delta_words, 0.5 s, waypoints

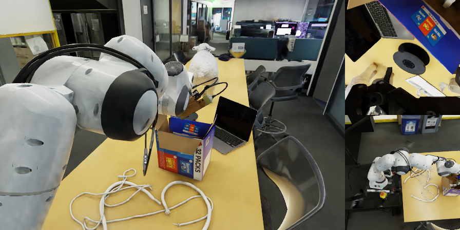R 70 404 883, 21 73 65, -87 44 -23, 88. Camera 706, 0 44 90, 100 1 0

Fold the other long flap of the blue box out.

R left 29 down 53 away 53 tipaway 8 ccw 32 tipright 24
